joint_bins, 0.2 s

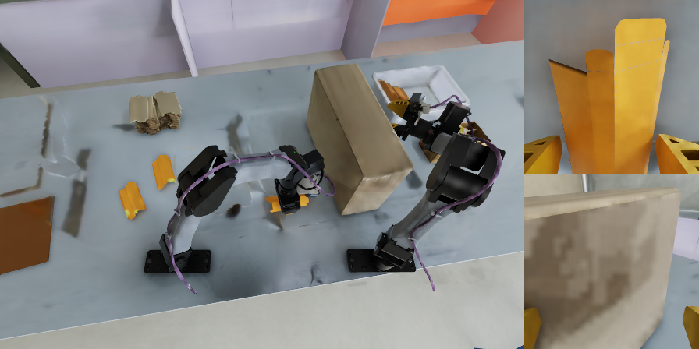R joints -29 104 60 14 -83 -28, 413 -348 206, 56 82 -5, 82 -56 -3, 93. L joints -60 119 88 -58 0 18, 194 -30 39, 1 -1 -100, -98 -20 -1, 58. Camera -189 40 879, 50 1 -87, 0 -100 -1

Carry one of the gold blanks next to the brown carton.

128 128 128 128 128 128 255 128 130 128 129 128 127 158
